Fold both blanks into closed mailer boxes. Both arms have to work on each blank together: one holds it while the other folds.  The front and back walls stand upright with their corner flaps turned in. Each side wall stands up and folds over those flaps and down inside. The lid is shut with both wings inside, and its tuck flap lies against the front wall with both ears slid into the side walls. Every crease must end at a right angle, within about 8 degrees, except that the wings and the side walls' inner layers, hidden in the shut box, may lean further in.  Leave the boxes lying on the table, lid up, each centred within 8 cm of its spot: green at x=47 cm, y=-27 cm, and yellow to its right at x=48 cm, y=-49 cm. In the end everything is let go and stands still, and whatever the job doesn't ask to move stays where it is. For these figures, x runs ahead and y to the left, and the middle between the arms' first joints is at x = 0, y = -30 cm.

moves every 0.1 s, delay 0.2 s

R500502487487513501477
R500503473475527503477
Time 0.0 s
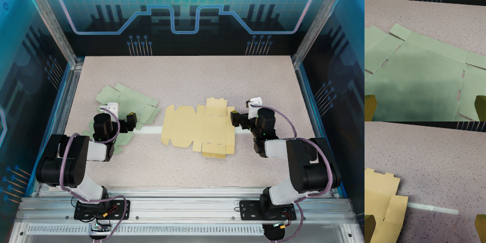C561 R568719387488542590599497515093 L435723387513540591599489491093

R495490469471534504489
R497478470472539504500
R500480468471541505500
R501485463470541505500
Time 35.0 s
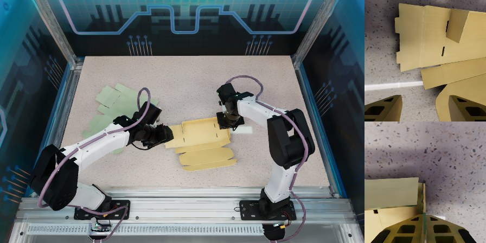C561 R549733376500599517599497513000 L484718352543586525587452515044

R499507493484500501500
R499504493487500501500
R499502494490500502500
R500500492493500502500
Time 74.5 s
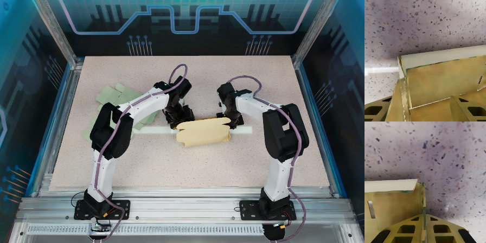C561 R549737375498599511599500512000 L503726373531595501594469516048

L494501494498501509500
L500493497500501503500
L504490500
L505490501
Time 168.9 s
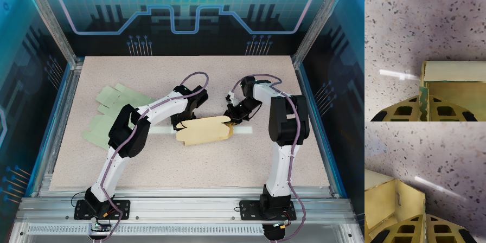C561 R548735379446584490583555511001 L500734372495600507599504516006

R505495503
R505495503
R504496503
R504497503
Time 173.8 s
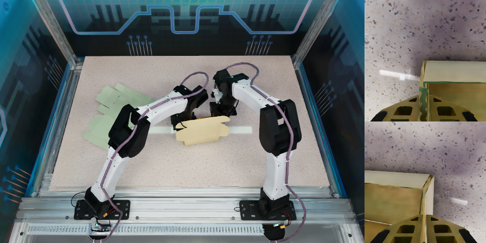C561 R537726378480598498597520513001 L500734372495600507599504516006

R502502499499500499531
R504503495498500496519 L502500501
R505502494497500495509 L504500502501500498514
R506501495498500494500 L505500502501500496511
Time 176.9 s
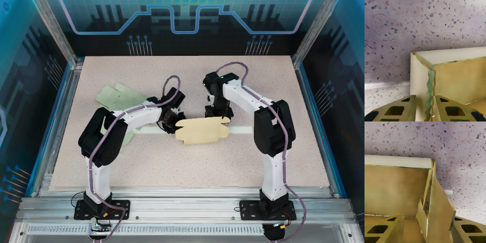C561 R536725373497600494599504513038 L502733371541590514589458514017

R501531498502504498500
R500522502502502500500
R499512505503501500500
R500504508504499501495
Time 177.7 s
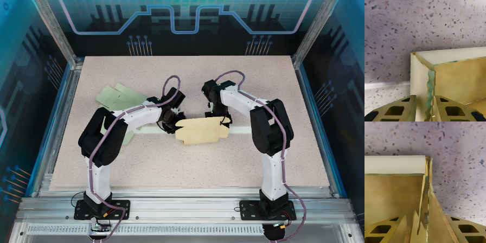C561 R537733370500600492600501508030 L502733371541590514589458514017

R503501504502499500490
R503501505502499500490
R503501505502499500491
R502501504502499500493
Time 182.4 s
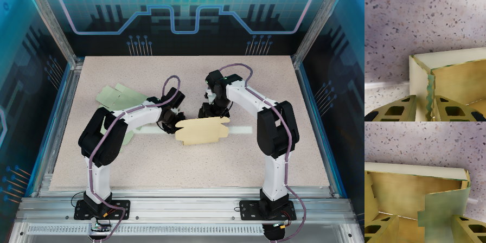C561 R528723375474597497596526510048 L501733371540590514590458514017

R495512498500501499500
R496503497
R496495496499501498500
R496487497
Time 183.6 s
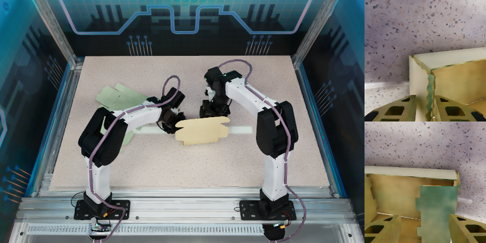C561 R531721376484599500598516510040 L501733371540590514590458514017

R510506494499501491500
R505505493499500495500
R502505493498500496500
R501505493498500497500
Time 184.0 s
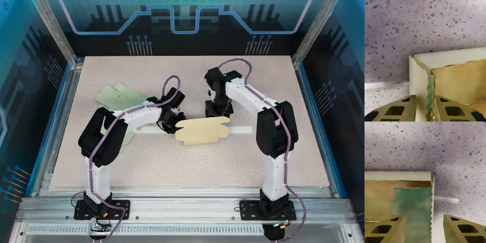C561 R535721377493600502599507510033 L501733371540590514590458514017

R500505493498500497500
R500505493
R500505493
R501505494
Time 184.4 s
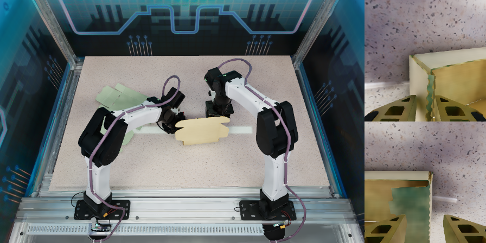C561 R535721377494600502599506510033 L501733371540590514590458514017

R501503496
R501502499
hold
hold
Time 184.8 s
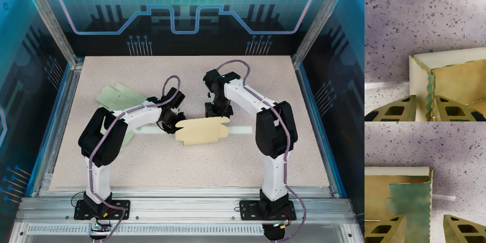C561 R535722375496600501599504510033 L501733371540590514590458514017

R498504501500501498500
R496506502500501496500
R496506503501500497500
R496502504
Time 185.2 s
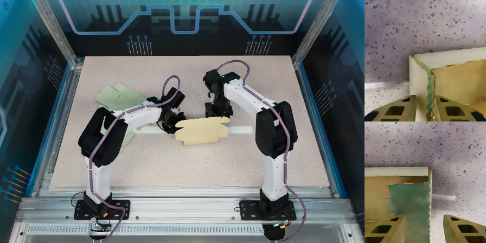C561 R535723375497600501600503509033 L501733371540590514590458514017

R498502507504500500500
R498507509505500501500
R497511508505500501500
R496512508506500502500
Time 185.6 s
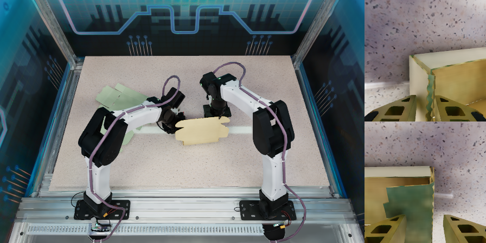C561 R535725374500600500600500509033 L501733371540590514590458514017

R495510510506500502500
R495509510506500503500
R494504511506500503500
R495502510505500503500
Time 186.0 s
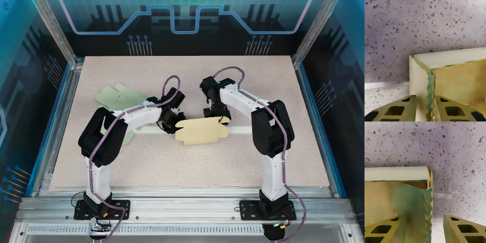C561 R535730373501600500600499509033 L501733371540590514590458514017

R495500511506500503495
R495501511506500502495
R496502509506500502495
R496502510506500502500
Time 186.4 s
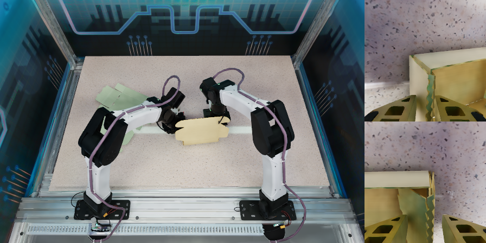C561 R535731374500600501600500509030 L501733371540590514590458514017

R497501509506500503492
R497499510506500503493
R497498510506500503500
R497496512506500503500
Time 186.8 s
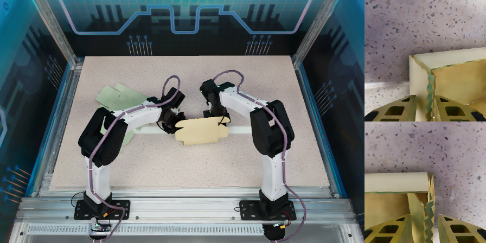C561 R536734373501600501600499509020 L501733371540590514590458514017

R499495512506500503495
R500495512505500503495
R501495511505500502491
R501494511505499502492
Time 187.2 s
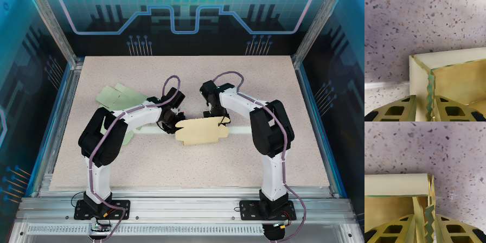C561 R536734373500600502600499509016 L501733371540590514590458514017

R501494511505499503494
R499494510504499504495
R499494510504499504495
R499494510504499504495
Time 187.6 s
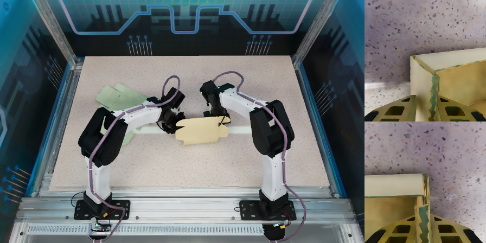C561 R536734373502600502600498509006 L501733371540591514590458514017

R499494510505500504505
R498494509504499504500
R499494507504499503500
R498494507504499502500
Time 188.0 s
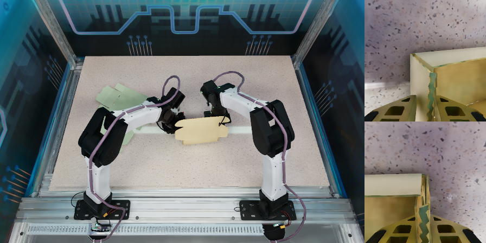C561 R537734374501600502600499509006 L501733371540591514590458514017

R497495506503500502500
R497495504
R499496501
R499496500
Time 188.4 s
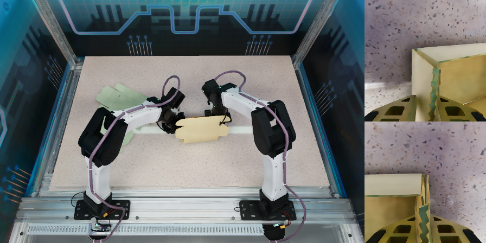C561 R537734375499600505600500509006 L501733371540591514590458514017

R500497500
R500498499
hold
hold
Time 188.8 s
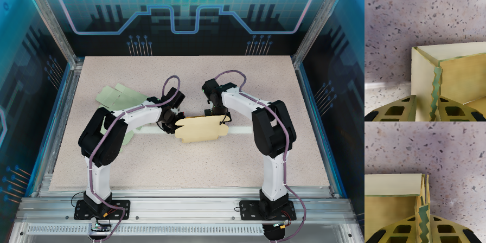C561 R536733376499600506600501510006 L501733371540591514590458514017

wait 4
R499500501
R499502501
R499503501
R499505501
R499505501500500500514
R500505500500500500513
R500505499500500499508
R500505498
R500502500
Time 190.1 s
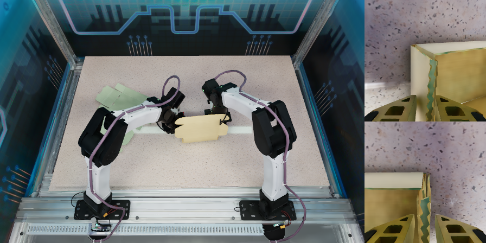C561 R536733376498600506600501510018 L501733371540591514590458514017

R500500502
R499497505
R498495508
R499497506
R502503500497500499500
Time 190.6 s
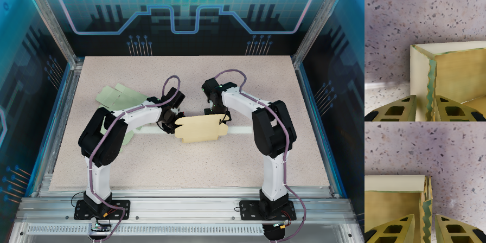C561 R535731378497600509600502510018 L501733371540591514590458514017

R505507495496500498500
R505508495495500498500
R504508495496499498500
R503508494496499498500
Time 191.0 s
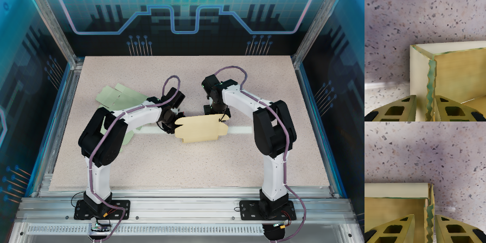C561 R535730380497599510600503509018 L501733371540591514590458514017

R502507495496499498500
R502507496496499498500
R501507497497499498500
R500506499
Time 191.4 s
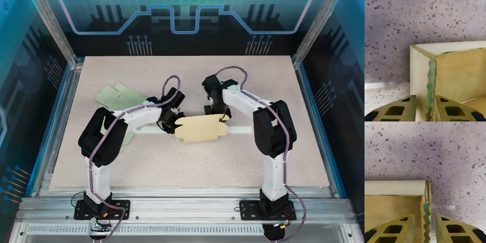C561 R536730379497600508600502509018 L501733371540591514590458514017

R500505499
R499502500
hold
hold
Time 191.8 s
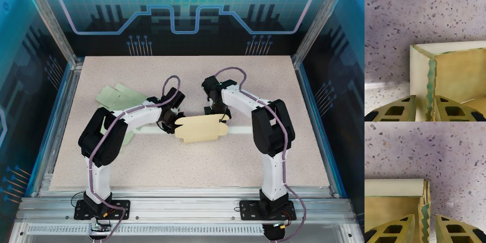C561 R536732378499600506600501510018 L501733371540591514590458514017

hold
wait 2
R500500500500500500495 L500500500500500500507
R500500500500500500495 L500500500500500500507
R500500500500500500492
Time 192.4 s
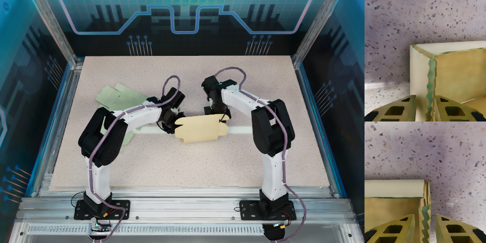C561 R536732378499600506600501510016 L501733371540591514590458514020

R500500500500500500493
R500500500500500500495
R500500500500500500495
R500500500500500500495
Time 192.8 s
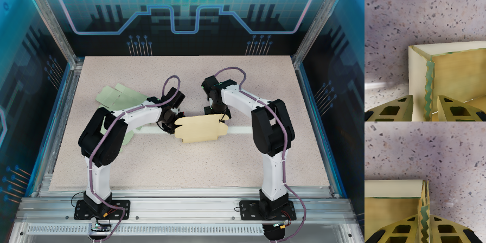C561 R536732378499600506600501510006 L501733371540591514590458514023

R500500500500500500495
R500500500500500500505 L500500499
L499501498499500500500
L493490501
L487480503498501501500
L481470507498499501500
L478460510499498501500
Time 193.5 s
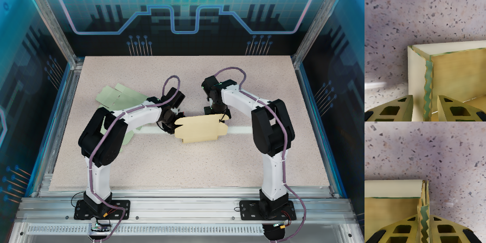C561 R536732378499600506600501510006 L500733371540591513590458515023

L477453507500488504526
L476447502500478507526
L475442500501470510513
L471441501502466512500
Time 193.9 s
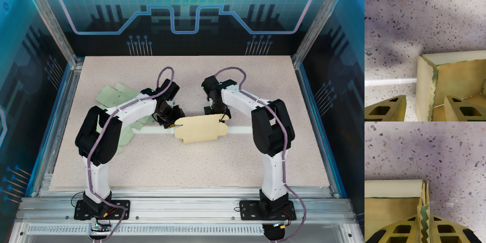C561 R536732378499600506600501510006 L496724375538591515589460523049

L471444499501464513500
L470448495500463513500
L478455486494464509500
L486461476489465505500
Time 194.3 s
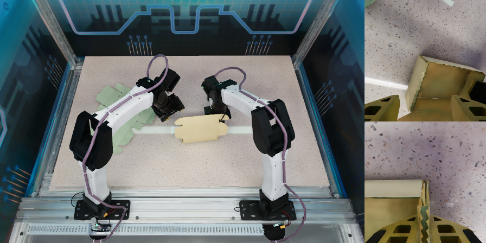C561 R536732378499600506600501510006 L492708378525593526581465548049

L493468470485466502500
L496475467482467502500
L498482468481467502500
L500487469480468501500
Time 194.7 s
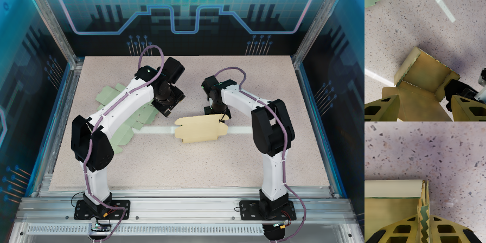C561 R536732378499600506600501510006 L493695375521594527564466569049

L504494466484477502500
L508499464489487503500
L504504470492493505500
L499504480494496505500
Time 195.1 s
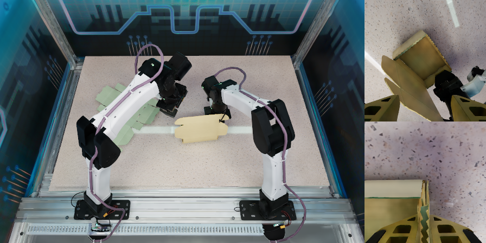C561 R536732378499600506600501510006 L497689369519596521544473586049

L492504489495496505500
L490503492496497505500
L490503493496497505500
L490503493497497505500
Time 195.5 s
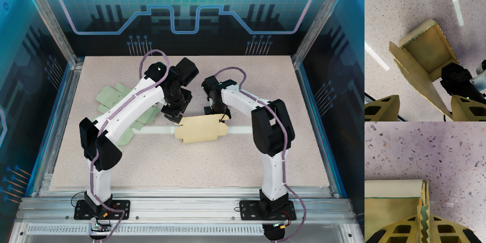C561 R536732378499600506600501510006 L500689364518597518542475587049

L492502494497498504500
L494501497498499503500
L496501499
hold
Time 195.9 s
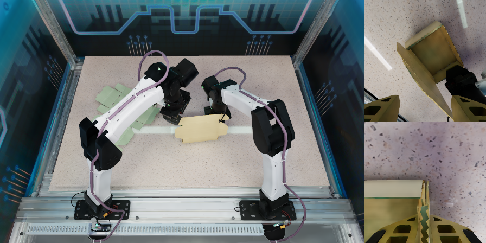C561 R536732378499600506600501510006 L498690363516598516541479589049

hold
L499501502
L500500502
hold
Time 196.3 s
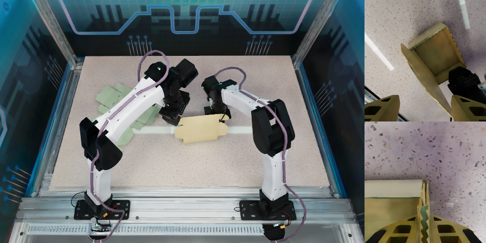C561 R536732378499600506600501510006 L498690362515598514541481589049

hold
hold
hold
L495512499497499505500
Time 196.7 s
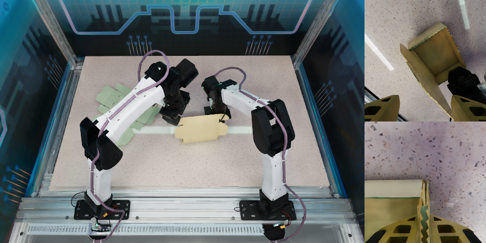C561 R536732378499600506600501510006 L498690362514598515541481589049

L490525498493499511500
L491529498491499512500
L494526497490499511500
L496518497492499508500
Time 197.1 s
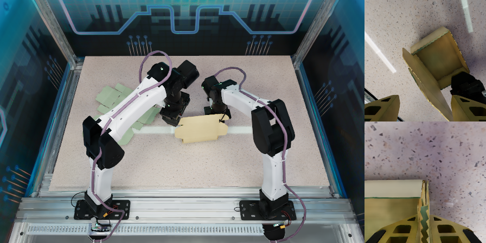C561 R536732378499600506600501510006 L496695362507599510542488590049

L496513496493499507500
L495508496495499505500
L496505496496500503500
L496502496498500502500
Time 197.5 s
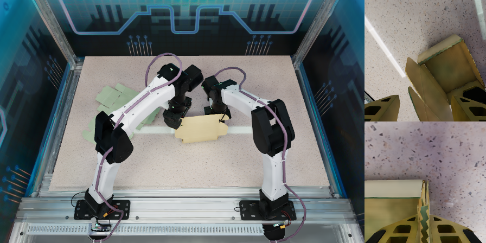C561 R536732378499600506600501510006 L497701363500600504542497591049

L497500496
L497500496
L497500496
L497500497
L497500497
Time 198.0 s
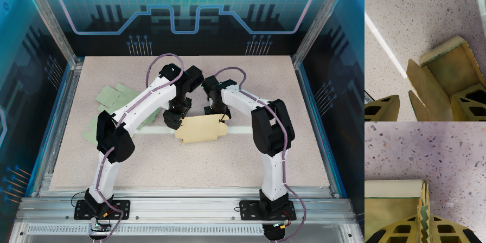C561 R536732378499600506600501510006 L496701362500600503542498591049

L498500498
L499500498
hold
L499500499499500500495
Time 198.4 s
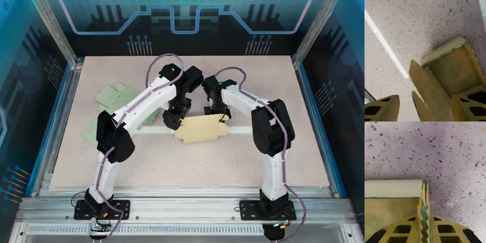C561 R536732378499600506600501510006 L496701362499600502542499591049

L499500499499499500495
L499500499500500500490
L500500499500500500490
L500500499500500500490
L500500500500500500490
